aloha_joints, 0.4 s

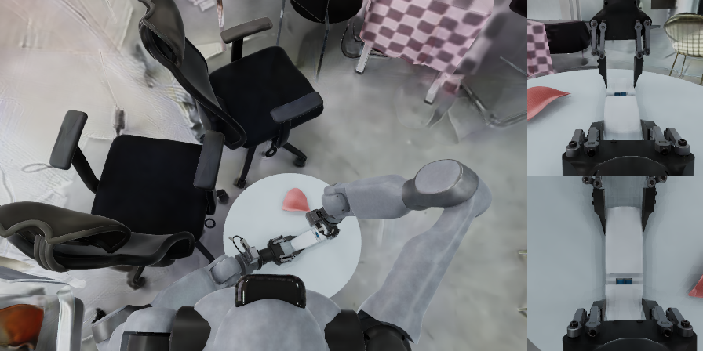R joints -134 -59 58 104 36 -21 -33, 381 -210 24, 0 0 -100, 90 44 0, 49. L joints 58 -58 25 -95 -16 0 9, 339 -120 10, 40 -85 -34, -90 -43 0, 49. Camera -4 9 1279, 43 0 -90, 1 -100 0
[1.015, -1.007, 0.444, -1.659, -0.284, 0.004, 0.164, 0.55, -2.347, -1.038, 1.012, 1.810, 0.627, -0.361, -0.570, 0.54]

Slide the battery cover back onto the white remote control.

[1.016, -1.006, 0.445, -1.660, -0.284, 0.016, 0.162, 0.38, -2.363, -1.063, 1.045, 1.844, 0.658, -0.419, -0.548, 0.41]
